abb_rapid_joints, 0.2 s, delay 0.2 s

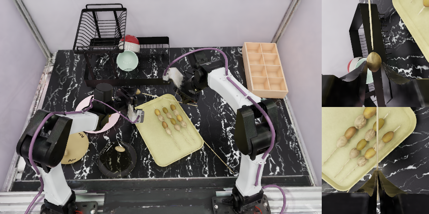R joints 17 110 91 -52 -25 -50, 386 -129 131, 17 50 -85, 95 -31 1, 1. L joints -22 108 52 30 30 92, 447 71 116, 55 -75 -37, -37 18 -91, 22. Camera -151 -25 956, 53 -1 -85, -4 -100 -1
T_ROB_R: MoveAbsJ [17.4,110.2,91.5,-51.6,-25.1,-49.9], vmax, fine, tool0;
T_ROB_R: g_MoveTo 1.5;
T_ROB_L: MoveAbsJ [-22.2,107.7,51.7,30.2,29.7,92.0], vmax, fine, tool0;
T_ROB_L: g_MoveTo 22.0;

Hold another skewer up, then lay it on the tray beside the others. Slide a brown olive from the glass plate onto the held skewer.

T_ROB_R: g_MoveTo 0.0;
T_ROB_L: MoveAbsJ [-24.4,107.7,51.6,31.4,29.1,90.5], vmax, fine, tool0;
T_ROB_L: g_MoveTo 20.3;
